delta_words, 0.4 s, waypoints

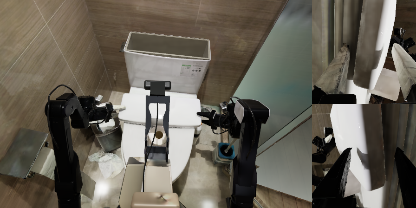R 235 841 476, -80 41 44, 38 91 -16, 55. L -167 833 506, 87 33 36, 32 -94 9, 55. Camera 864, 1 83 55, 100 -1 0

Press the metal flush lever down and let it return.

R left 1 up 1 tipaway 0 open 3 L left 2 up 1 away 2 ccw 1 tipleft 1 open 4
